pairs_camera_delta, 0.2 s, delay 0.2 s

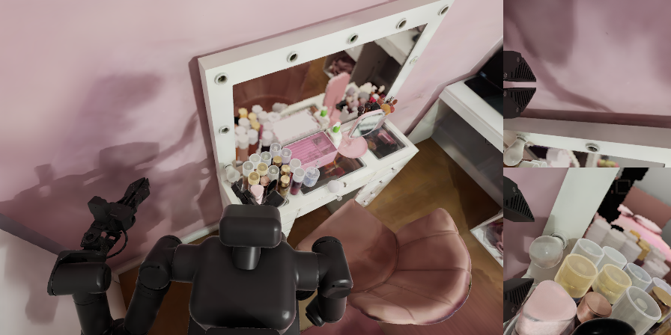R -49 85 1185, -36 -52 77, 59 52 62, 72. L -362 53 951, 25 -65 72, 96 24 -12, 7. Camera 1225, 2 -52 -85

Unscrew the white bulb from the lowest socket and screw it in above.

R: position x=-17 y=-12 z=+40 rotation rx=+2.2 ry=+2.9 rz=+4.8 grip=-1 | L: position x=+0 y=+0 z=+0 rotation rx=-0.1 ry=+0.0 rz=+0.0 grip=-1
